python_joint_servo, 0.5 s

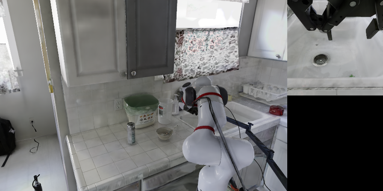R joints -37 56 -2 -66 -33 136 74, 611 -578 302, -2 -50 -87, -100 2 1, 72. Camera -382 548 995, 81 -48 -34, -51 -86 0
arm.servo_j([-0.644, 0.986, -0.041, -1.150, -0.569, 2.371, 1.287])
arm.gripper.move(0.072)

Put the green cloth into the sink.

arm.servo_j([-0.648, 0.973, -0.031, -1.159, -0.576, 2.359, 1.287])
